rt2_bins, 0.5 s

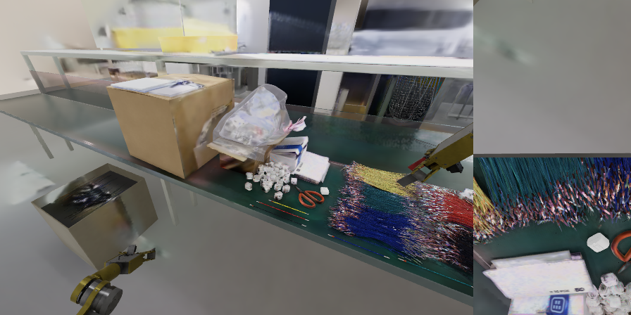R 522 -517 166, 37 19 -91, -63 77 -10, 83. L 568 423 -274, 75 1 -67, 2 -100 1, 83. Base. Camera 52 -2 533, 85 0 -53, 0 -100 -1

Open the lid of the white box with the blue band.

0 128 128 128 128 128 128 0 128 128 128 128 128 128 0 136 118 138
